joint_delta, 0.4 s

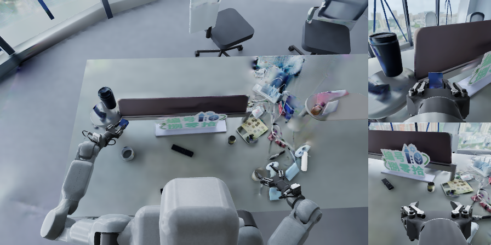R joints 83 -74 -85 115 4 -29 -78, 290 -462 217, 75 29 -59, 36 -93 0, 89. L joints 50 -33 -12 -87 -44 19 23, 602 331 196, 78 -43 -46, -49 -87 0, 35. Camera 17 -2 1394, 44 -3 -90, -4 -100 1

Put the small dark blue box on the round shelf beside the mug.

L462494499561501505509490
